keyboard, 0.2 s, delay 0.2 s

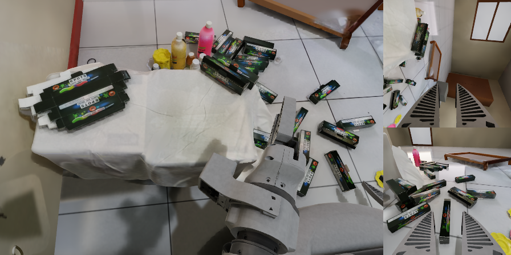R 686 764 166, -24 52 82, 96 -1 29, 64. L 193 360 206, 40 21 89, -4 -97 25, 38. Camera 908, 5 90 43, 100 -6 0

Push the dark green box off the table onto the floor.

esc
